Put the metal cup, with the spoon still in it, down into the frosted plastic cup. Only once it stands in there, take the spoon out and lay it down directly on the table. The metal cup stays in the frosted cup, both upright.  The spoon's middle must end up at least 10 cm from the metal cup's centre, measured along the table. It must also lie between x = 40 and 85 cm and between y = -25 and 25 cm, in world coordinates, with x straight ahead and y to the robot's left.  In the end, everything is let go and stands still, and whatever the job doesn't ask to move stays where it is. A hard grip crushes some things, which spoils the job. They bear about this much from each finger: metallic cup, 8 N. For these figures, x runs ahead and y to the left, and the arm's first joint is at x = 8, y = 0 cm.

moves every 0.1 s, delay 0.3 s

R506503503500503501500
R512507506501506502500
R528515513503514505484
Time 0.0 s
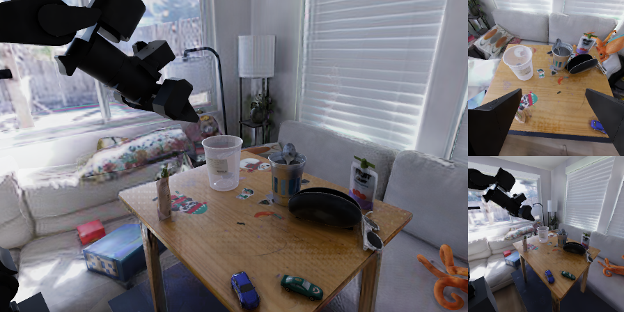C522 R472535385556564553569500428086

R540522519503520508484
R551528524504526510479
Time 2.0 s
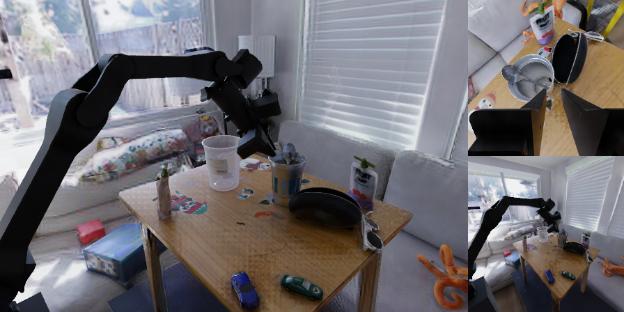C522 R520564407561579509488520403020

R521520502
R518518502
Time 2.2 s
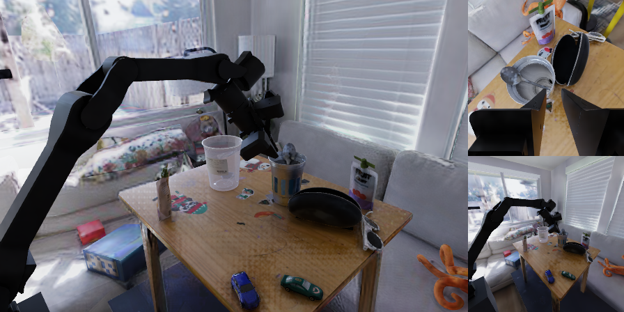C522 R522566407561579509488520403020

R513514502
R509511502
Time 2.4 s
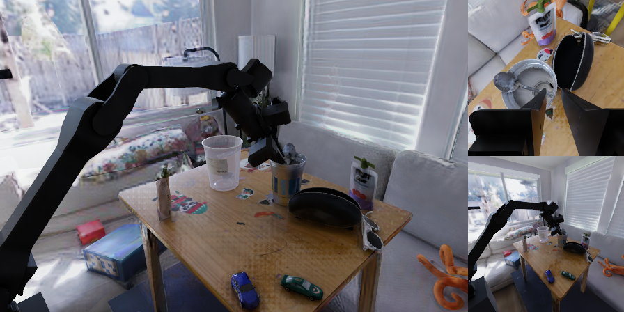C522 R526570408561579509488520403020

R504506501500499500487
R502500500501500500487
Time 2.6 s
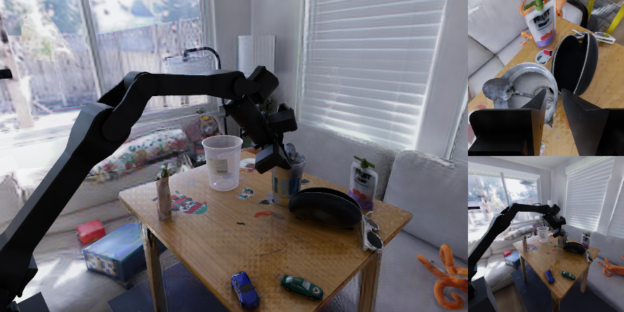C522 R529574408561579508488520403020

R500500500
hold
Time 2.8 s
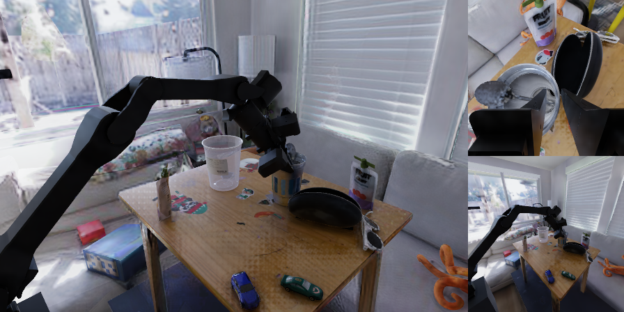C522 R531575408561579509488520403016

hold
hold
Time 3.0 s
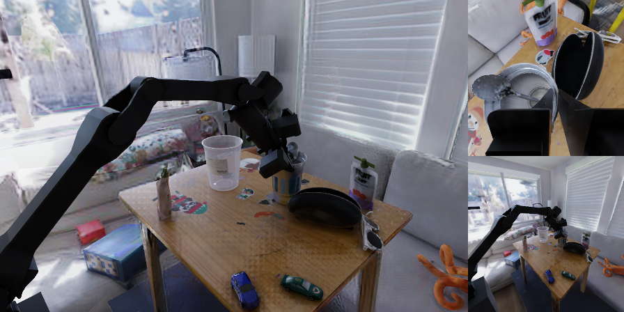C522 R531576408561579509488520403004

hold
hold
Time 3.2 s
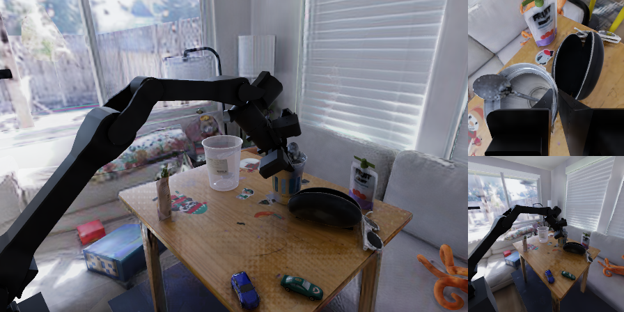C522 R531576408561579509488520403005

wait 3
R497494502499498499500
R494489502499498499500
R491475502500493496500
R488463503500488494500
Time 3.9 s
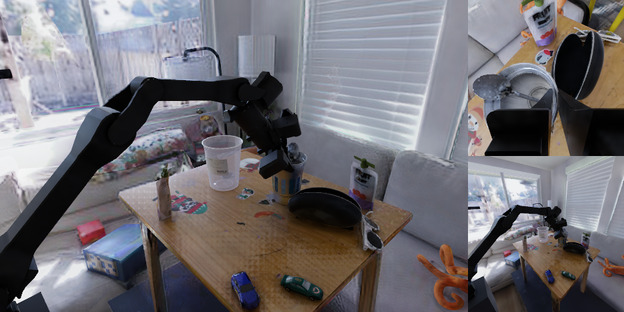C522 R531576408561579509488520403005

R486449504502478492500
R485440505503473490500
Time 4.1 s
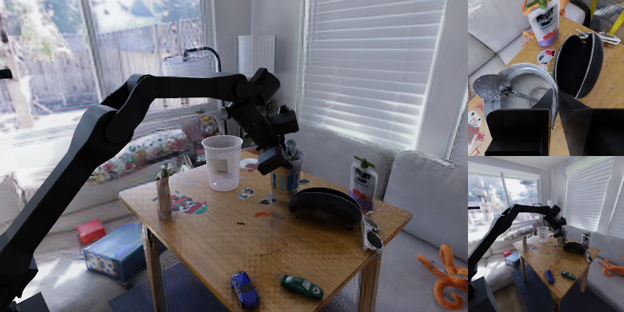C522 R529573409562578510491520403005

R481441510503468489500
R477447513502467489500
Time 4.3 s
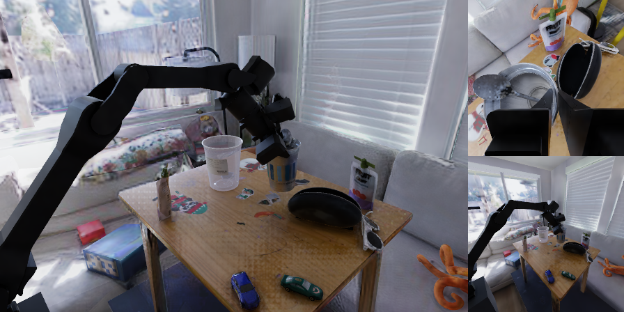C522 R527564410564575517502521402005

R470460521501466490500
R465468525500466490500
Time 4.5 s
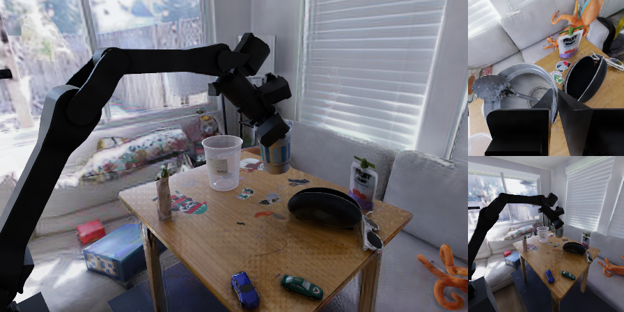C522 R524552411564570533523523405005

R460481530499468493500
R457490534498470495500
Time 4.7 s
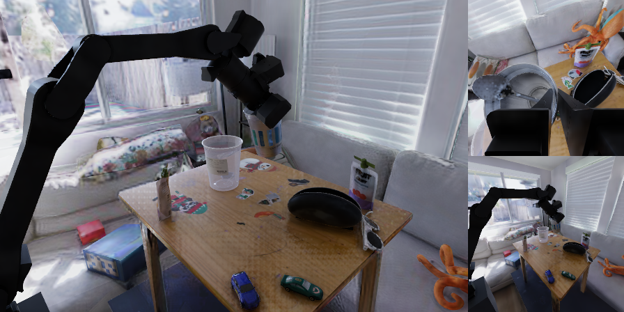C522 R519542415559565548546522414005

R460499533498476497500
R465506530497481498500
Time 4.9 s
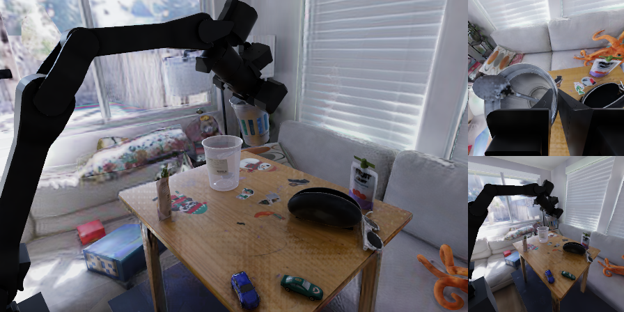C522 R512536421550562561566519427005

R476505521498488499500
R485503513499493500500
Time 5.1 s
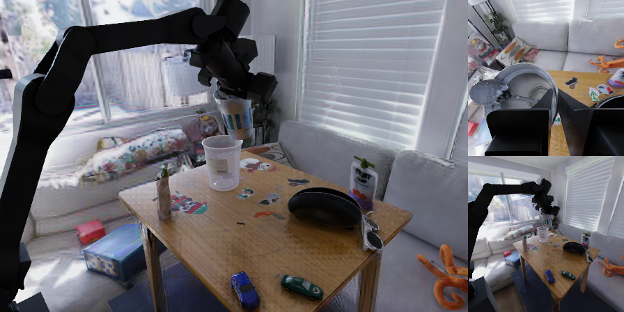C522 R504535428538561570580517442005

R494501505499497500500
R498500502
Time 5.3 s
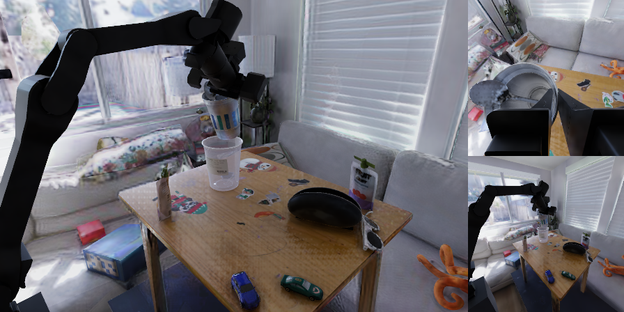C522 R497536434530562572586515451005

hold
hold
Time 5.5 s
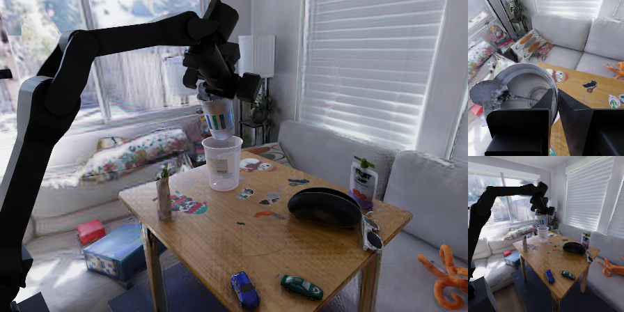C522 R495536436527563573588515455005

hold
hold
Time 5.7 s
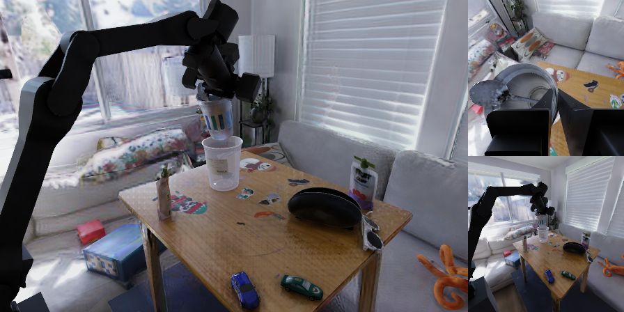C522 R494537436526563573588515455005

R501506501
R502511503498500501500
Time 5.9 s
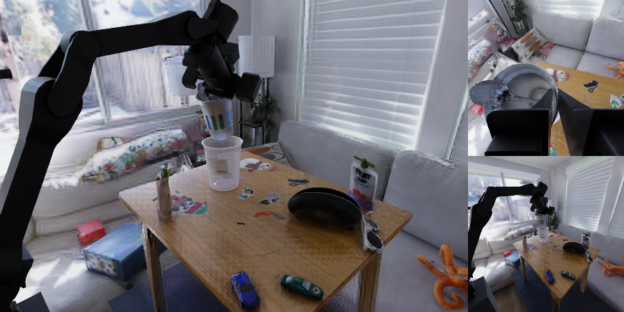C522 R494537436526563573588515455005

R503525506495500503500
R504534508493500504500
R504542510492500505500
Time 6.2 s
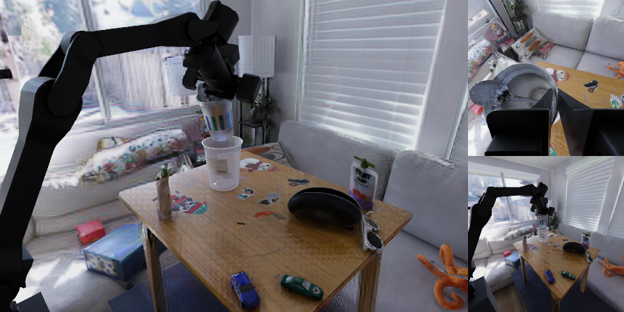C522 R495538436526563573588515455005

R504545510492500505500
R503542509493500505500
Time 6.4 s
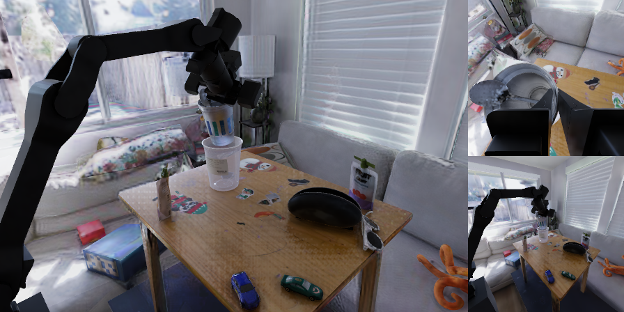C522 R495543437525567570588515454005

R503539508493500504500
R503530506495500503500
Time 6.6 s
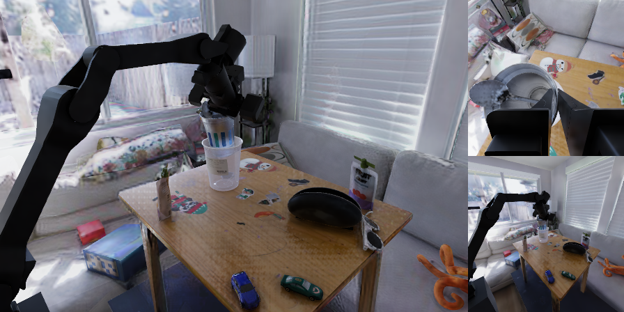C522 R496552439522571566587516454005

R502523505497500502500
R502516503498500501500
